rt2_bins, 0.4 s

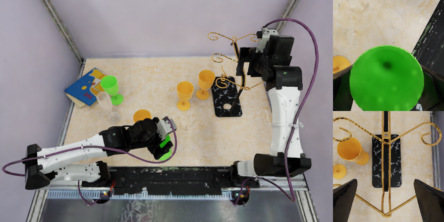R 364 -322 356, 83 0 -55, 0 -100 0, 86. L 124 24 173, 35 -66 -66, -88 -47 0, 82. Camera -162 -15 954, 48 3 -87, 1 -100 -3

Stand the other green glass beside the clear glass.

0 128 128 128 128 128 128 0 135 169 133 127 128 166 47
